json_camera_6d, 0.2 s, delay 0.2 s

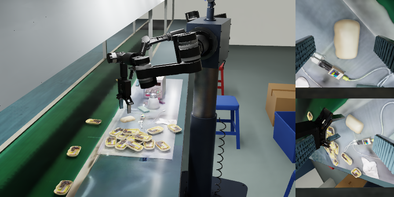R -92 -104 2163, -23 89 -40, 44 46 77, 83. L -141 78 2064, 1 94 35, -57 -28 77, 84. Base. Camera 851, 0 -94 -34
{"right": {"position": [-0.092, -0.104, 2.163], "rotation": [-0.868, 0.002, 0.497, 0.442, 0.458, 0.771], "gripper": 0.083}, "left": {"position": [-0.141, 0.078, 2.064], "rotation": [-0.823, 0.204, -0.530, -0.568, -0.279, 0.774], "gripper": 0.084}, "base": [0.000, 0.000, 0.000]}

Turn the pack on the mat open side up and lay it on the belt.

{"right": {"position": [-0.091, -0.111, 2.168], "rotation": [-0.842, 0.025, 0.538, 0.484, 0.476, 0.735], "gripper": 0.084}, "left": {"position": [-0.141, 0.084, 2.068], "rotation": [-0.823, 0.204, -0.530, -0.568, -0.278, 0.775], "gripper": 0.084}, "base": [0.000, 0.000, 0.000]}
